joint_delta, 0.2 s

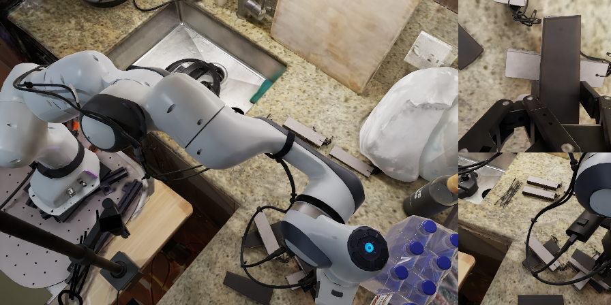R joints -57 54 -37 -66 31 110 23, 748 135 230, 0 -3 -100, 42 91 -3, 44. Camera 627 -63 1157, -24 33 -91, 81 59 0

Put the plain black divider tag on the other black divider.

R497499502504502495499459
